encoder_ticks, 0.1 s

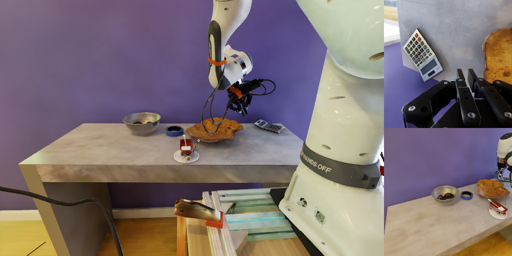R joints 53 37 -48 -127 -5 158 14, 580 -35 109, 14 -45 -88, -3 89 -46, 13. Camera -288 311 387, 92 -8 -37, -9 -100 0
2646,2473,1501,607,1990,3841,2206,13

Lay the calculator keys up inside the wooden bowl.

2613,2537,1501,669,1979,3826,2191,13
